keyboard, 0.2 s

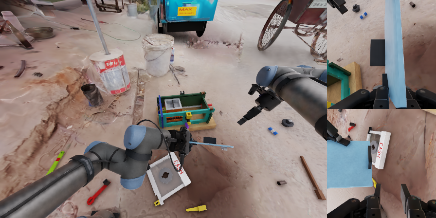R 370 477 325, -67 67 -33, 49 72 49, 30. L 129 509 236, 77 60 20, -11 44 -89, 7. Camera 750, -2 75 66, 100 3 0

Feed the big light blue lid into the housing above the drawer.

R> d1 r1 i1 L> d22 r8 w12 i7 e5 x7
